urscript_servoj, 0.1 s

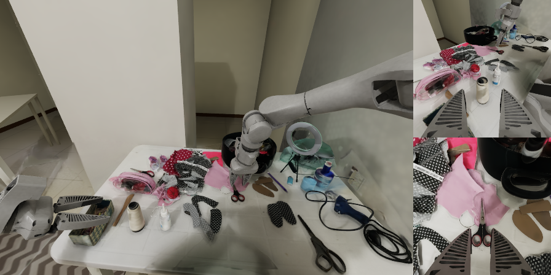R joints 36 -30 -129 -90 156 -29 -43, 430 -112 71, 24 3 -97, 11 -99 -1, 42. L joints 134 49 -57 -119 -40 16 -60, 209 349 171, 53 -63 -57, -76 -65 0, 79. Base. Camera -119 28 616, 87 0 -49, 1 -100 1
servoj([0.6242, -0.5316, -2.2481, -1.5698, 2.7276, -0.5010, -0.7588]) # right
rq_move(166) # right
servoj([2.3340, 0.8567, -0.9984, -2.0698, -0.6894, 0.2828, -1.0546]) # left
rq_move(87) # left
set_base([0.000, 0.000, 0.0000])

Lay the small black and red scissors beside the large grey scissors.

servoj([0.5834, -0.5064, -2.2514, -1.5245, 2.7054, -0.4949, -0.7333]) # right
rq_move(163) # right
rq_move(84) # left
set_base([0.000, 0.000, 0.0006])
